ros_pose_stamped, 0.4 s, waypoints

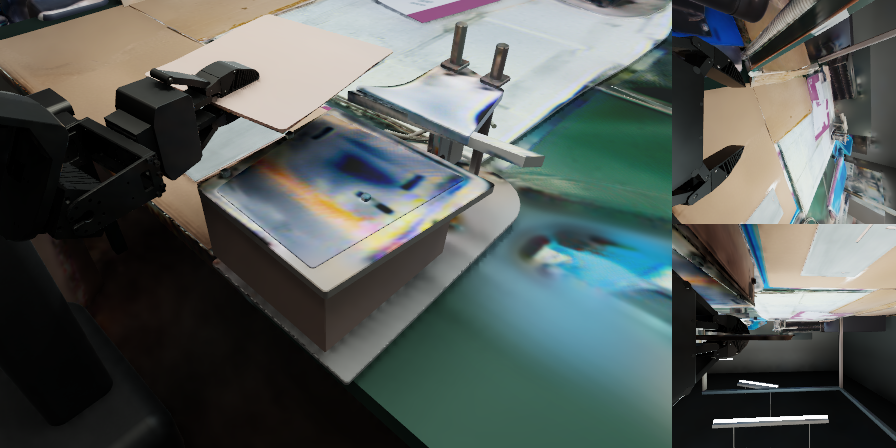R 272 -372 226, 99 16 -1, 2 0 100, 3. L 370 435 211, 75 -31 -58, -40 -92 -2, 94. Camera -21 -803 501, 51 51 -69, 71 -71 0
right_pose: {position: {x: 0.2721, y: -0.3719, z: 0.2258}, orientation: {x: 0.463, y: 0.542, z: 0.536, w: 0.453}}
right_gripper: {position: 0.0033}
left_pose: {position: {x: 0.3700, y: 0.4346, z: 0.2110}, orientation: {x: 0.871, y: -0.183, z: 0.448, w: 0.085}}
left_gripper: {position: 0.0944}

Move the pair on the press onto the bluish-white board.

right_pose: {position: {x: 0.4099, y: -0.2793, z: 0.2220}, orientation: {x: 0.441, y: 0.557, z: 0.553, w: 0.436}}
right_gripper: {position: 0.0000}
